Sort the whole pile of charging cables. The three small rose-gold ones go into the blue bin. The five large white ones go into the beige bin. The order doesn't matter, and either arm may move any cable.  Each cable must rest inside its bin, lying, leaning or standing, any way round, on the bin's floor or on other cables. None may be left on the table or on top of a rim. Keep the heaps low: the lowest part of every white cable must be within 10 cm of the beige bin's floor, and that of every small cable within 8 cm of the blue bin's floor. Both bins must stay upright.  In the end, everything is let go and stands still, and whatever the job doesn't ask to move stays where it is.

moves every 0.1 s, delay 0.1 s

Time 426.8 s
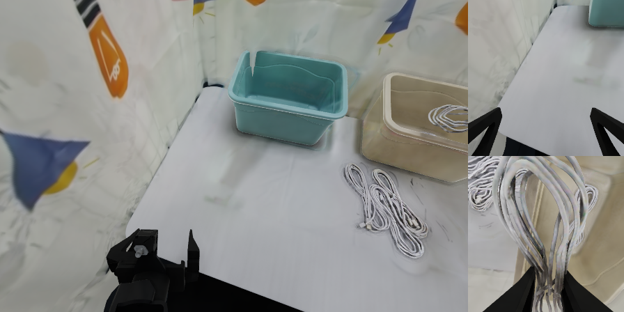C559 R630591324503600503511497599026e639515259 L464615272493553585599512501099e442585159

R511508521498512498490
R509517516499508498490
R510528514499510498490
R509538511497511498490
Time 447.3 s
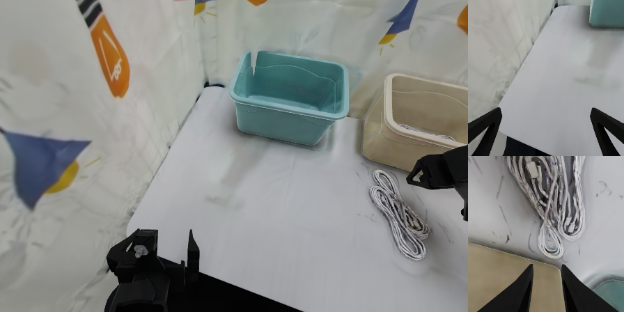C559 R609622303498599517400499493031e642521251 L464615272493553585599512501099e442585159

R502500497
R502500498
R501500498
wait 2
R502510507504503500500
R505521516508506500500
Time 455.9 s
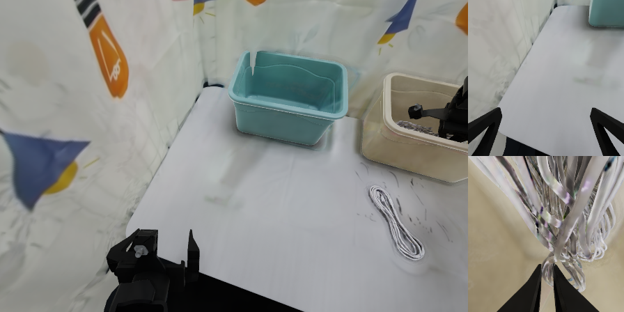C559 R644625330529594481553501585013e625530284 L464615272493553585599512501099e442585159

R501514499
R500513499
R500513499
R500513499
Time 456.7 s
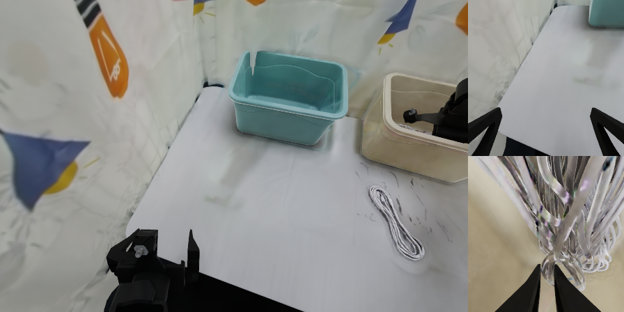C559 R644629331528594482553501585021e622533286 L464615272493553585599512501099e442585159

R499505499
R498506498
R498505499
R498503500
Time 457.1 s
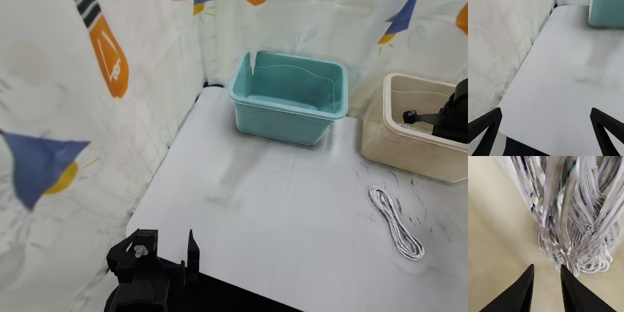C559 R644630331529594481553501585029e622534286 L464615272493553585599512501099e442585159

hold
R502500499
R502500499
hold
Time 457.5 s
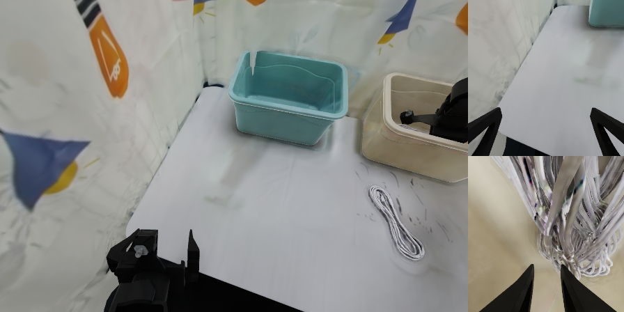C559 R643631331529594481553501585029e622533286 L464615272493553585599512501099e442585159

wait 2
R501481499
R501462499
R498444504502499503500
R499436506503499502500
R493438500503501502500
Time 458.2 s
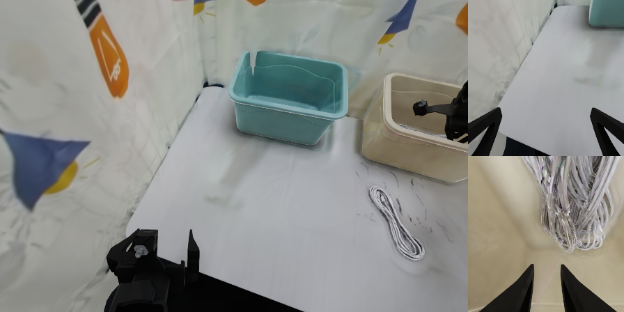C559 R645616330531592478554502584029e626526282 L464615272493553585599512501099e442585159

R485442495503502504500
R480459486504504505531
R475474481505506505531
R470481475504505505517
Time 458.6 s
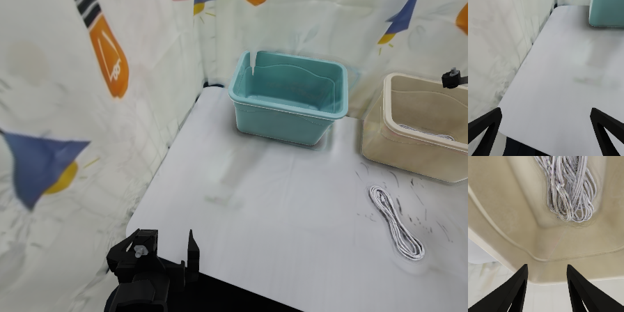C559 R642598328527594479560501580043e633517273 L464615272493553585599512501099e442585159

R477487485503501504500
R476491486504502505500
R473496480505508505500e508490478
R468496471505507506500e510490471
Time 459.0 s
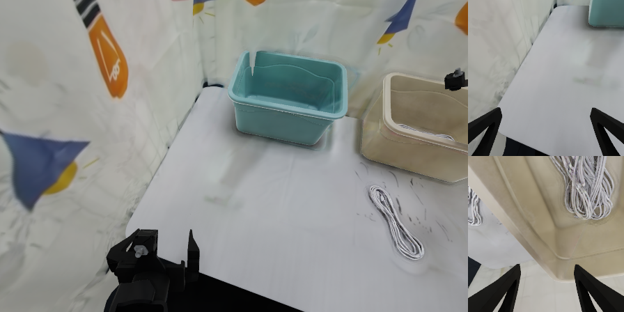C559 R633595319521596480569500572059e638514262 L464615272492553585599512501099e442585159

R479495478502503503500
R476504478502503504500
R473508479504508505500
R469511469504508506500
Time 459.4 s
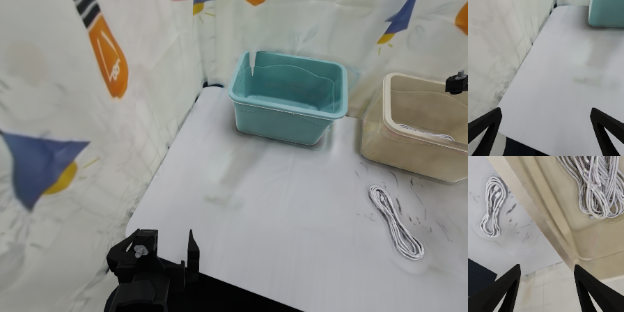C559 R625595312515598484577498564059e641512254 L464615272493553585599512501099e442585159

R479509476501504504500
R479512478501503504500
R478517480504508503500
R473522470503507504500
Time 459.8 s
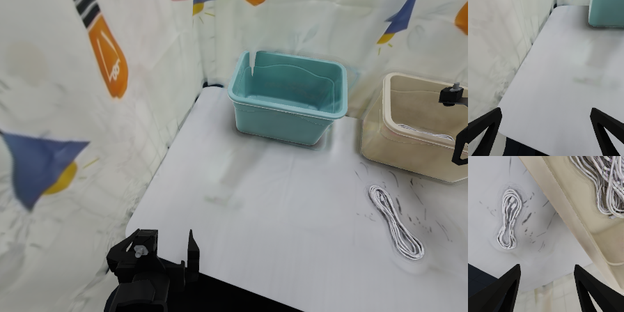C559 R617600306509599489585498553059e642514249 L464615272493553585599512501099e442585159

R480515476501504504500
R482515479501504503500
R481520483504508503500
R478526474502507504500
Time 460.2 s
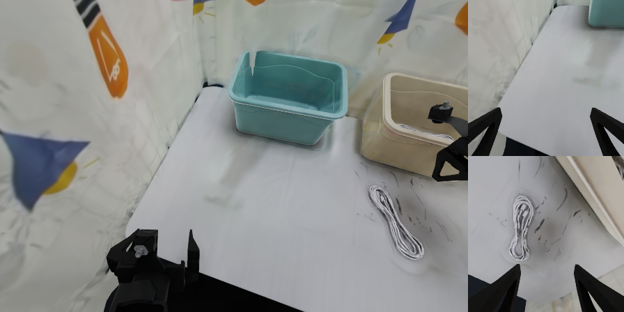C559 R611607299505600494590498543059e643515247 L464615272493553585599512501099e442585159

R483518478500504503500
R485513482500503502500
R486512488503504502500
R484512484500503503500e501509499
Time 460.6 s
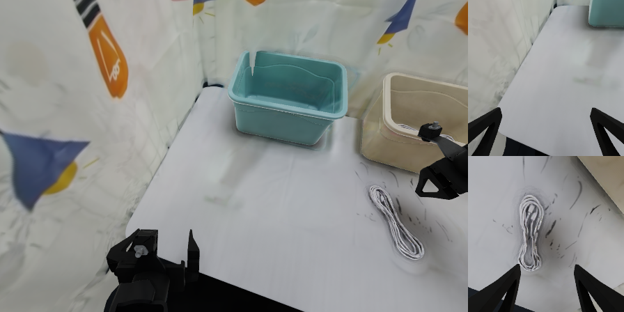C559 R607615294503600497594498534059e643518248 L464615272493553585599512501099e442585159

R485509487500502503500e501509498
R487505494502502503500
R489501498502501502500
R489502497501501502500
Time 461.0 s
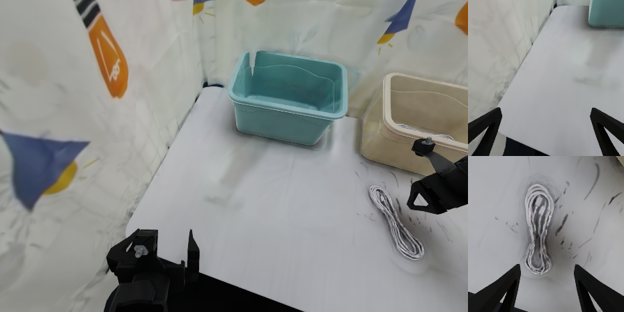C559 R605621289502600497596499530059e643521248 L464615272493553585599512501099e442585159

R488503495501501502500
R487504495
R487504495501500503500
R488502497
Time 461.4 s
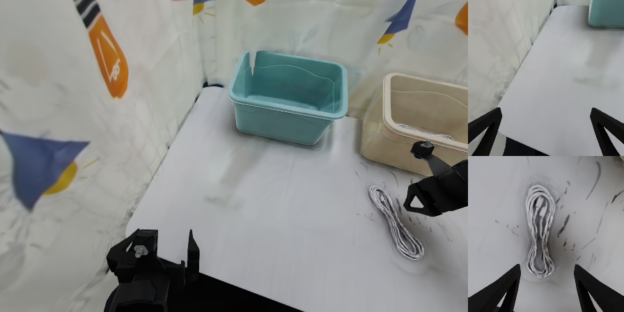C559 R604622288502600500596498526059e643522249 L464615272493553585599512501099e442585159

R491499498
R491498499
R491498500
R491498499
R492498500
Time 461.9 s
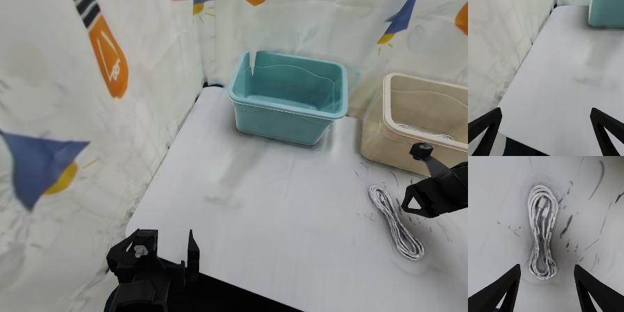C559 R603623288501600500597499526059e643522249 L464615272493553585599512501099e442585159

R494498500
R497499500
R498499500
hold
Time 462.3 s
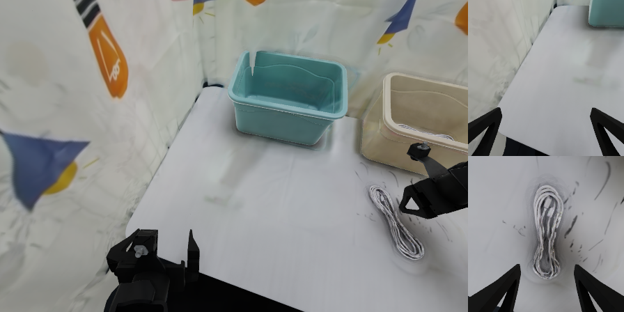C559 R601623287500600500596500527059e643522249 L464615272493553585599512501099e442585159

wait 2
R500514499500499500500
R501529497500498500500
R503525495498498499500
R510525495498500497500
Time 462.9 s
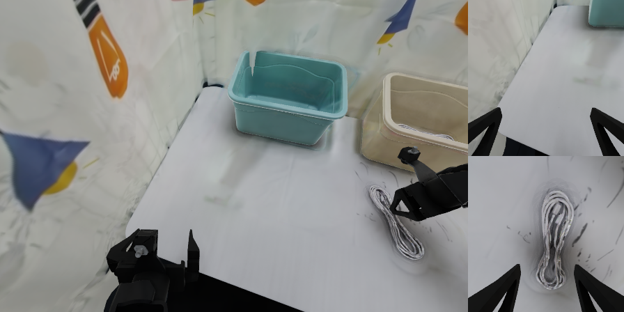C559 R598628287498600501595502530059e642525253 L464615272493553585599512501099e442585159

R510529499500500498500
R509533496498499498500
R509527498e496518507
R510522501e497515503
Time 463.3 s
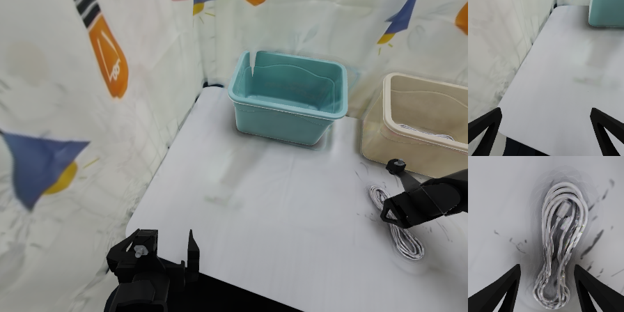C559 R599638285498600500595502532059e640530258 L464615272493553585599512501099e442585159

R509521502
R507511505
R507505502
R507504501500501498460
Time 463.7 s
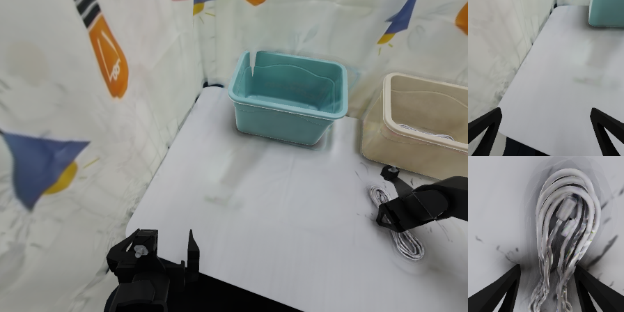C559 R600644285499600499595502531059e639534260 L464615272493553585599512501099e442585159

R507504501500501498460
R502504500500500500460
R504503500500500499475
R504503499500500499477
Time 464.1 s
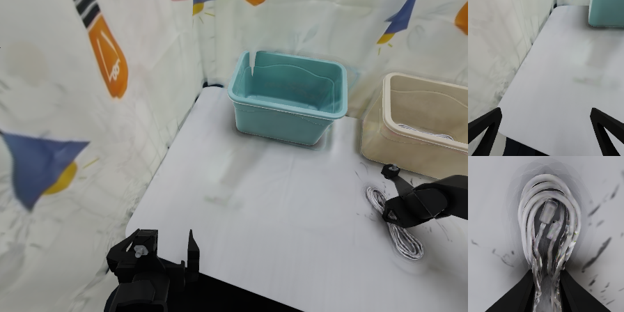C559 R600644286499600500595501531024e639534260 L464615272493553585599512501099e442585159

R504503499500500499477
R503502500500500499477
R504489500
R503475500
R502461501501497500490
R505453504503493500490
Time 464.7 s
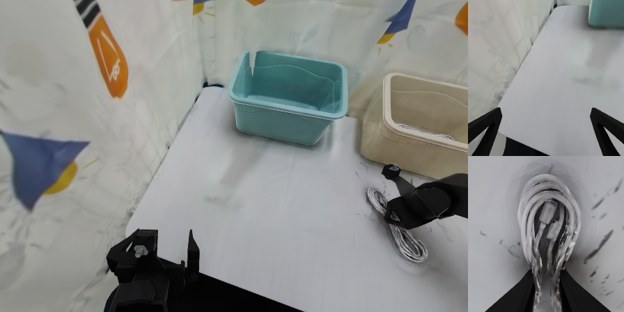C559 R600640284500600497594501533024e640532257 L464615272493553585599512501099e442585159

R505450504503488500490
R502447504503484500490
R502465506503492500490
R502485506503500500490
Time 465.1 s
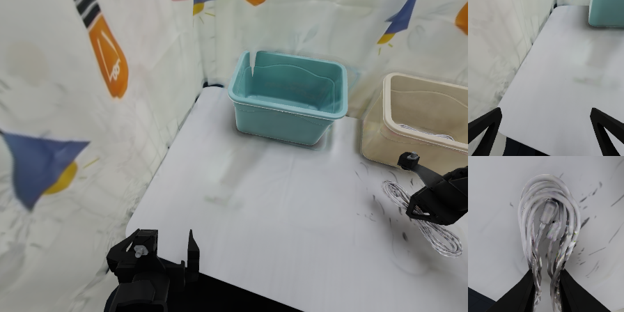C559 R601622284500600497587501550024e643522248 L464615272493553585599512501099e442585159

R502497502
R502498501
R502497501
R502497502
R501498502
R501498502
R501498502
R501498502
hold
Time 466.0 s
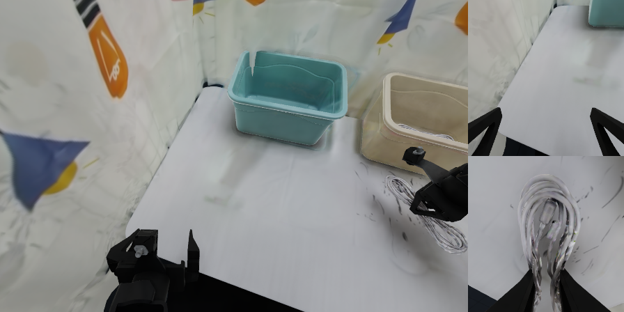C559 R601620285500600498587501550024e644521246 L464615272493553585599512501099e442585159

hold
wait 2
R505484506501496500490
R509469514501491500490
R517457526503490499490
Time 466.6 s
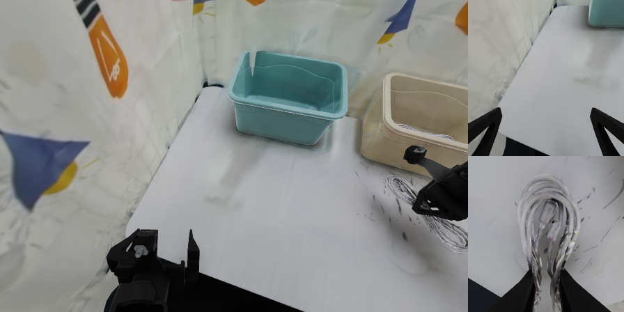C559 R601619285499600497585502553024e644520245 L464615272493553585599512501099e442585159

R519456529503488498490
R525460537504489498490
R528464540503489499490
R530476540502491498490
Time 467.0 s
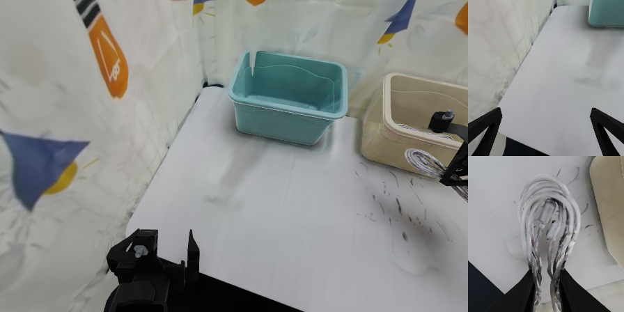C559 R606599296499600499569502572024e645515239 L464615272493553585599512501099e442585159

R527485540503493498490
R521491538501492499490
R522494538501493499490
R524498540502494498490
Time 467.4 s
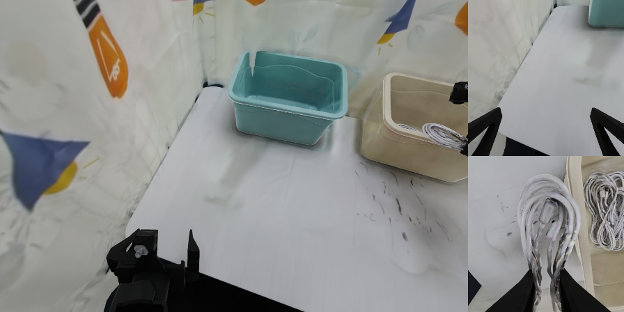C559 R614593307499600500558500581024e644515242 L464615272493553585599512501099e442585159

R524501539502493498490
R523502538501494499490
R524502539501494499490
R524502538501494498490
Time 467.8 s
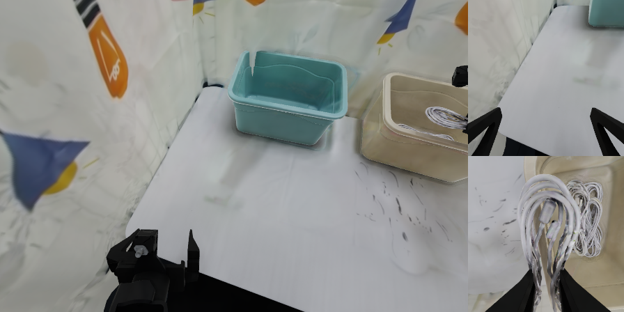C559 R621592320500600502547499588024e642515253 L464615272493553585599512501099e442585159

R523507538501495498490e487512534
R522512536501495499490e485515535
R518520531499496501490
R515529520
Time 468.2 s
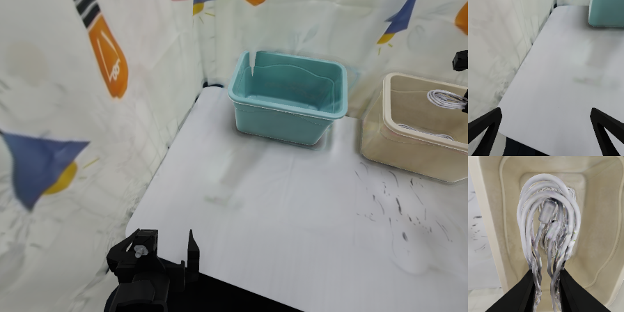C559 R630594336500600505533495594024e636519266 L464615272493553585599512501099e442585159

R509536514499501500490
R506540506
R501541502
R499541501
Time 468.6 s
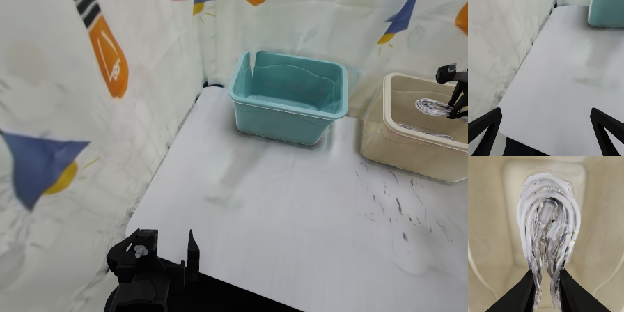C559 R634604340500600505531495595024e632524274 L464615272493553585599512501099e442585159

R498540498
R499529497
R500524498
R501524499
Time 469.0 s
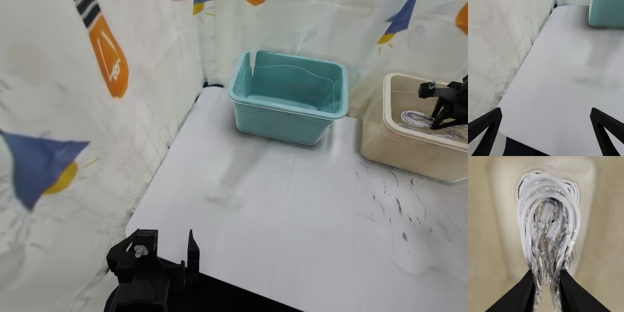C559 R633616341500600505532495595023e629530278 L464615272493553585599512501099e442585159

R499526496
R498523496
R500519496
R500517497
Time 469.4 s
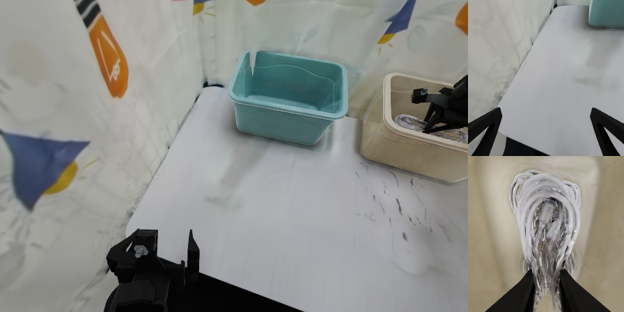C559 R633622342499600506532494594023e628533280 L464615272493553585599512501099e442585159

R500517496
R500517496
R500516496
R500516495
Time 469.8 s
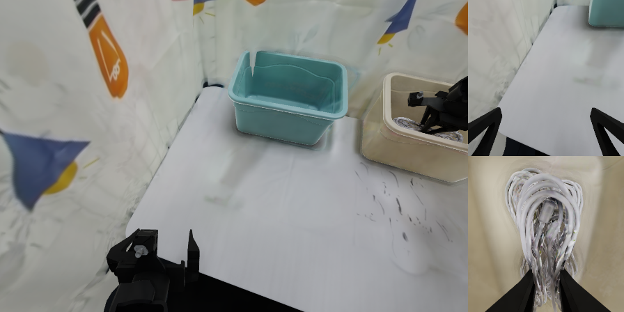C559 R633625343499600506532494594023e626534281 L464615272493553585599512501099e442585159

R500513495498499499518
R500511495498499499518
R499508496498500499515
R499508496
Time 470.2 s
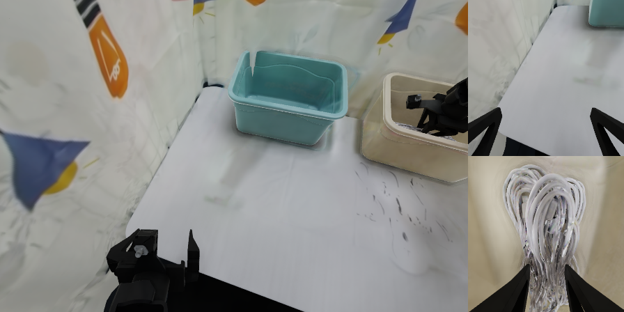C559 R634627342500600506532494594039e626535282 L464615272493553585599512501099e442585159

R498508496
R499508496
R499507497
R499504499
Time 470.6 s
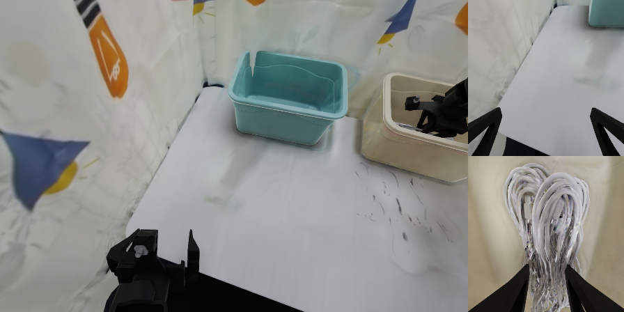C559 R633628342500600505532495595039e626536282 L464615272493553585599512501099e442585159

R500502499
R500502499
hold
hold
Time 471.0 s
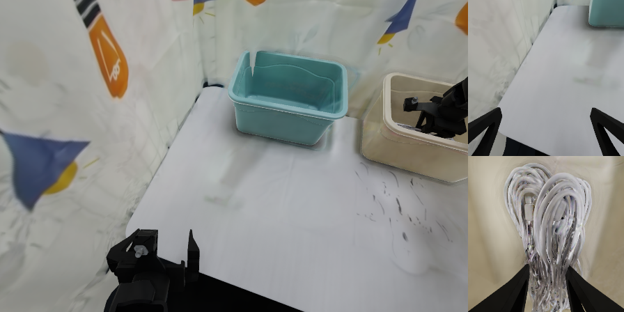C559 R633629342500600505532495595039e625536282 L464615272493553585599512501099e442585159

hold
hold
R501480499
R501461500
R499440504503499502500
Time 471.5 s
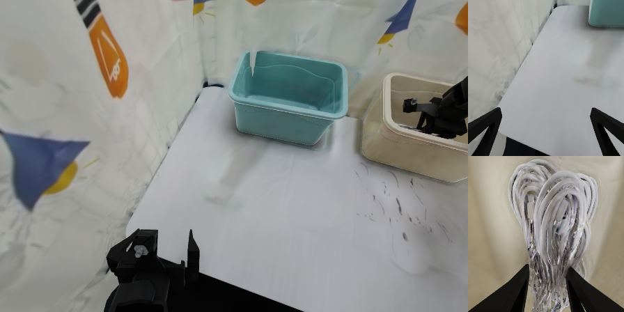C559 R633627340502600501532499595039e626535282 L464615272493553585599512501099e442585159

R502428508505500501500
R501427505504499501500
R498431501503499501500
R493442484503499501540
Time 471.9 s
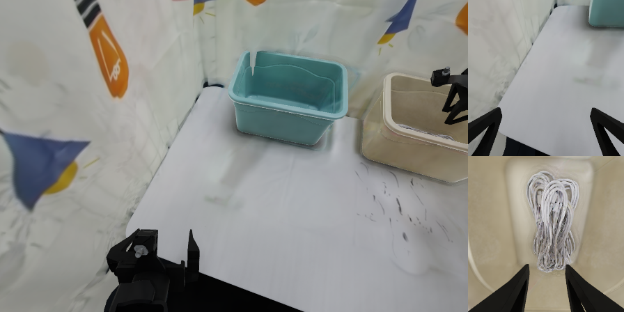C559 R633603340501600501532499595039e632524275 L464615272493553585599512501099e442585159

R492451466501499501540
R495473460499498500525
R495487472500498500506
R490491482
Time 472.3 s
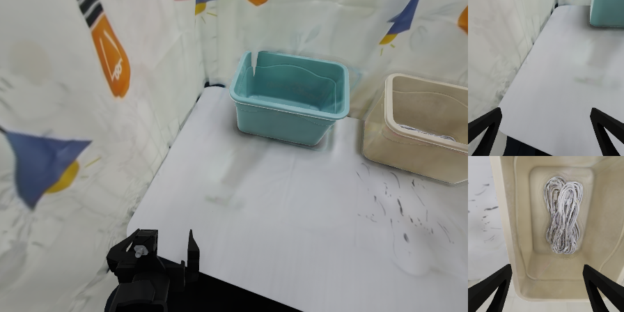C559 R631588330500600501534499594078e638517263 L464615272493553585599512501099e442585159

R491490487
R495489488
R497491489
R497492491501499501500
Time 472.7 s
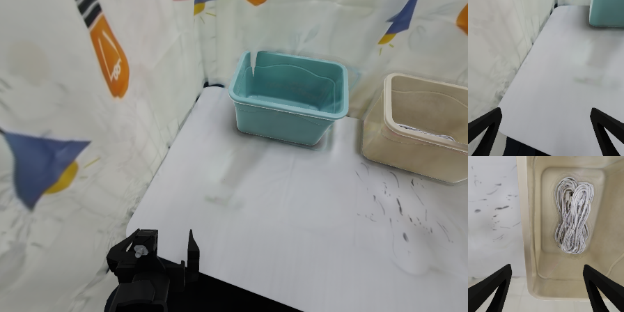C559 R628587324500600500532500595079e640515258 L464615272493553585599512501099e442585159

R497492492
R497491493
R497491492
R498492494
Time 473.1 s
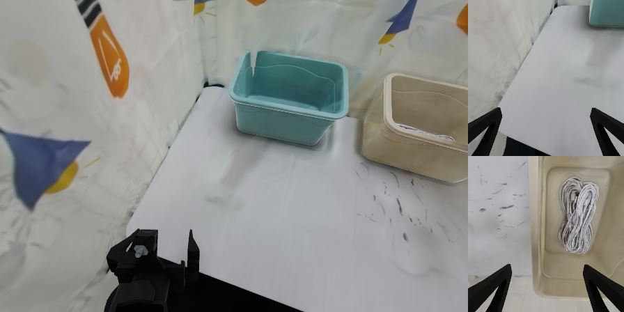C559 R628587321500600499532501595079e641515255 L464615272493553585599512501099e442585159

R499493496
R500493498
R500493499
R500493499
R500493499
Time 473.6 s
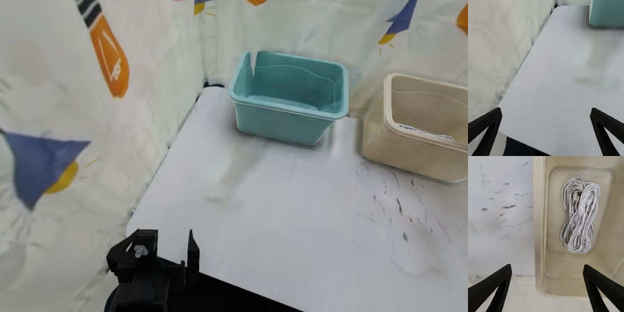C559 R627586320499600499531501595079e641515254 L464615272493553585599512501099e442585159

R500495499
R499497500
R499498500
hold
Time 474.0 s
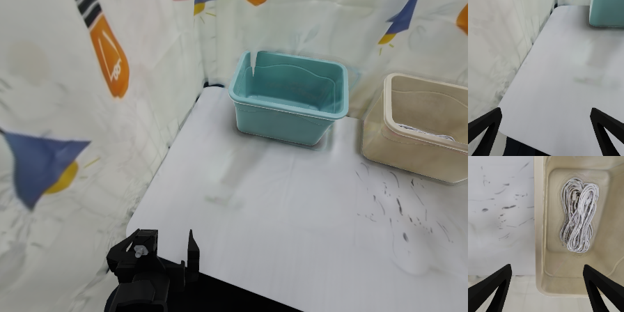C559 R627585320499600500531500595079e641514253 L464615272493553585599512501099e442585159

hold
hold
hold
hold
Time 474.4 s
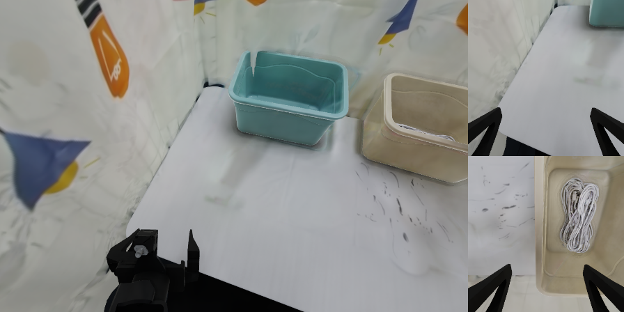C559 R627585320499600500531500595079e641514253 L464615272493553585599512501099e442585159

hold
hold
hold
hold
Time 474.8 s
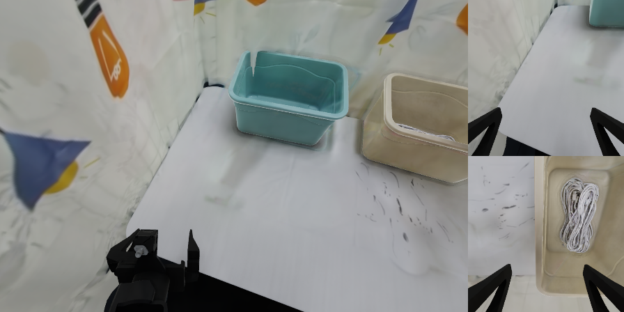C559 R627585320499600500531500595079e641514253 L464615272493553585599512501099e442585159

hold
hold
hold
hold
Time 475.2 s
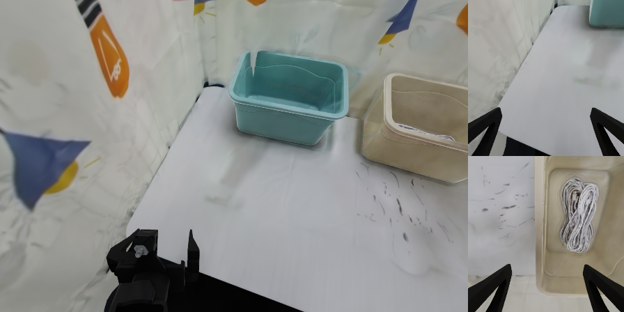C559 R627585320499600500531500595079e641514253 L464615272493553585599512501099e442585159

done
